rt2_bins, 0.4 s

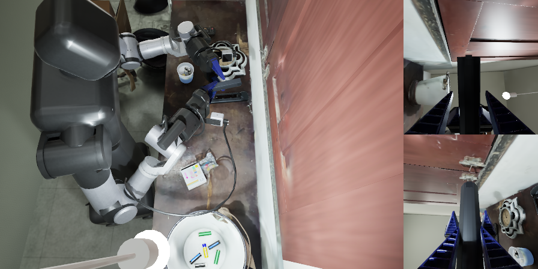R 399 17 320, 76 65 -11, 1 -17 -99, 35. L 428 27 319, 32 -93 16, -1 17 99, 56. Camera 251 -472 1117, 7 37 -93, 98 -19 0

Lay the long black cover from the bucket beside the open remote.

0 128 128 128 128 128 128 255 130 122 130 128 128 126 216
